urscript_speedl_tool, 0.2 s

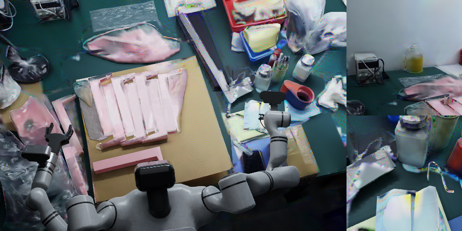R 405 1710 836, 9 88 46, 99 -3 -13, 9. L -435 1563 720, 9 28 96, 100 1 -10, 66. Camera 1809, 0 90 44, 100 0 0

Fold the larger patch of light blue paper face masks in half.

speedl(in_tool([-0.022, 0.047, 0.049, -0.01, 0.03, -0.04]), a=5) # right
rq_move(255) # right
speedl(in_tool([0.000, 0.000, 0.000, 0.00, 0.00, 0.00]), a=5) # left
rq_move(0) # left
